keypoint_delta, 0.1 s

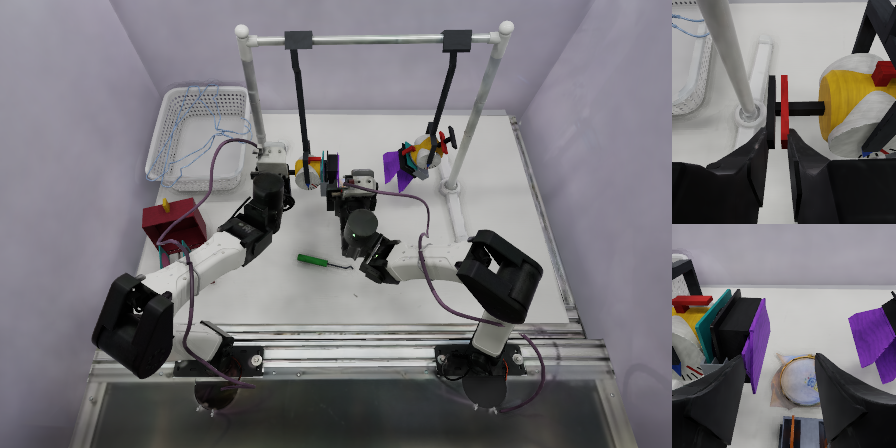R 31 740 537, -5 -6 100, 100 1 6, 57. L -133 758 557, 2 27 96, 100 -2 -1, 17. Camera 956, 0 87 50, 100 0 0

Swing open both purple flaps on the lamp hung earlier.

R525510496514499504505499498 L499500500477501501511500500
